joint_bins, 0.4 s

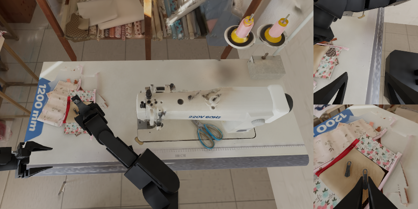R joints -61 6 58 -67 -49 -9 50, 740 78 48, 61 50 -62, 64 -77 1, 8. L joints 51 -50 -42 100 85 -41 -63, 528 156 118, 15 -77 -62, -98 -19 0, 61. Torso joints 160. Base. Camera 425 -200 827, 40 -3 -92, -2 -100 3

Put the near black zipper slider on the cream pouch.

126 124 129 140 127 133 123 0 128 128 128 128 128 128 128 159 128 128 128 128
